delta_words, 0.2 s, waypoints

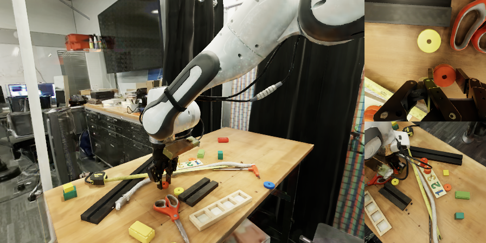R -81 374 594, -1 100 1, -65 0 -76, 35. Camera 406, -1 24 97, 100 4 0

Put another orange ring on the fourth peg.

R right 6 up 45 away 4 ccw 10 tipright 1 close 20
